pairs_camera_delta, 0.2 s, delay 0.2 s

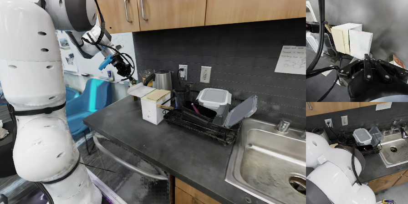R -142 -149 890, 57 75 33, -67 20 71, 1. Camera 504, -7 -89 -45

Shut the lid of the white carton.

position x=+0 y=+0 z=+4 rotation rx=+0.3 ry=+0.2 rz=+0.0 grip=-1
